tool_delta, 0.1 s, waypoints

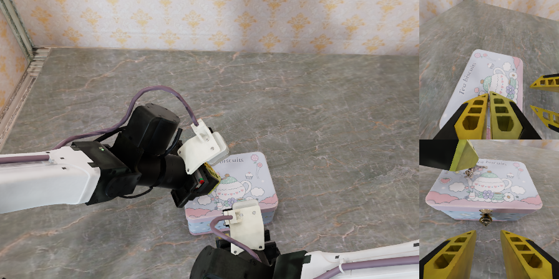R 44 642 280, -10 62 78, 98 -5 17, 36. L -3 591 376, 71 64 28, 39 -2 -92, 0. Camera 697, -1 78 62, 100 2 0

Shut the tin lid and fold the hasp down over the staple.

R523496495501505506501 L506494507504503500499
